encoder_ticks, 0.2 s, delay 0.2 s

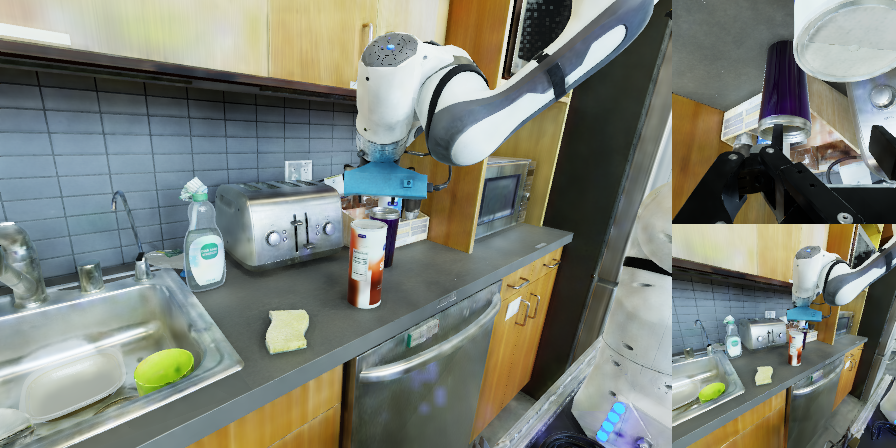R joints 9 -21 21 -146 -49 129 104, 465 111 353, 50 -50 -71, 70 71 -1, 66. Camera -28 616 494, 75 -60 -28, -62 -79 4
2147,1813,2285,391,1489,3513,3229,66

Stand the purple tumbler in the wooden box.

2081,1904,2209,447,1437,3613,3127,35
